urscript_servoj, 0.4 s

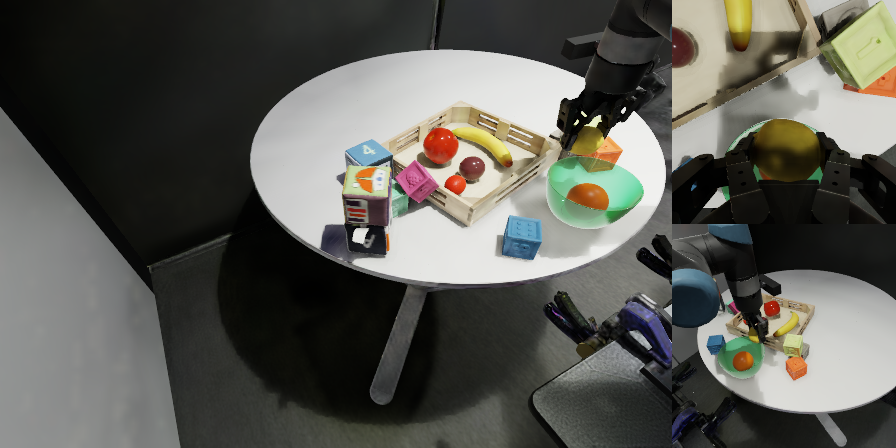R joints -207 -76 125 -140 -90 -12, 480 -90 134, 3 -2 -100, -26 -97 1, 50. Camera 134 537 561, 65 -24 -72, -43 -90 -10
servoj([-3.6054, -1.3347, 2.1742, -2.4468, -1.5702, -0.2020])
rq_move(104)

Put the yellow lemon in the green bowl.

servoj([-3.6056, -1.3506, 2.2468, -2.5014, -1.5705, -0.2020])
rq_move(223)
